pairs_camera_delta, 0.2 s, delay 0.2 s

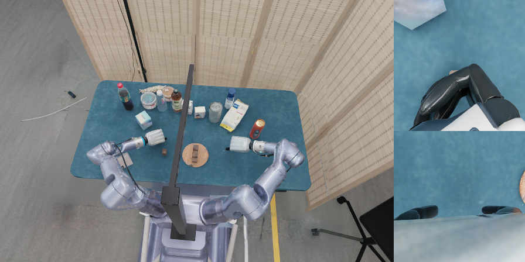R 216 107 1295, -2 47 88, -99 -14 6, 62, tips -13 89 124, -24 140 140, -27 79 87, -39 82 70, -56 79 65. L -238 49 1423, -7 21 97, 98 -17 11, 31, tips 8 97 113, 28 126 139, 30 80 88, 41 82 68, 57 79 64. Camera 1295, 2 -47 -88

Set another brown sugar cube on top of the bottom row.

R: position x=+0 y=+0 z=+0 rotation rx=+0.0 ry=+0.0 rz=+0.1 grip=+5 index index_x=+0 index_y=-1 index_z=+0 middle middle_x=+0 middle_y=+0 middle_z=+0 ring ring_x=+0 ring_y=+0 ring_z=+0 | L: position x=+1 y=-15 z=-30 rotation rx=-0.3 ry=-0.3 rz=-0.3 grip=-31 index index_x=+0 index_y=+0 index_z=+0
